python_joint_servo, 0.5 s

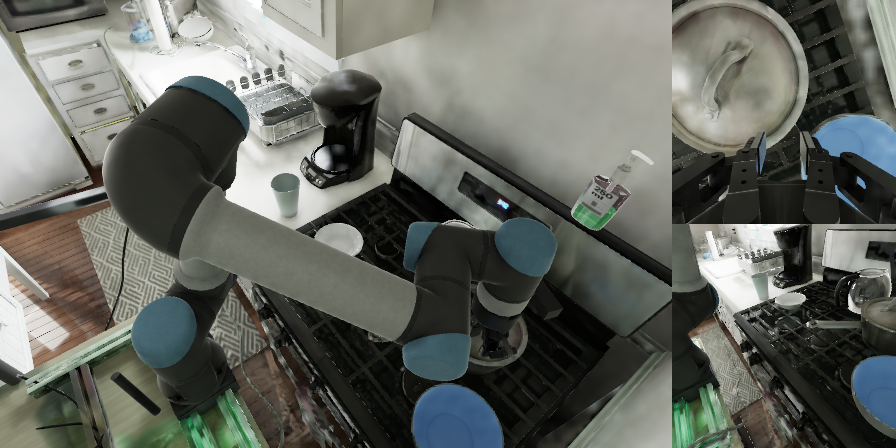R joints -231 -76 97 -115 -90 -28, 476 -365 209, 5 -5 -100, -39 -92 2, 32. Camera 68 -461 886, 39 54 -74, 81 -59 0
arm.servo_j([-4.023, -1.328, 1.696, -2.006, -1.564, -0.485])
arm.gripper.move(0.032)

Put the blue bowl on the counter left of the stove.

arm.servo_j([-4.142, -1.422, 1.942, -2.213, -1.559, -1.039])
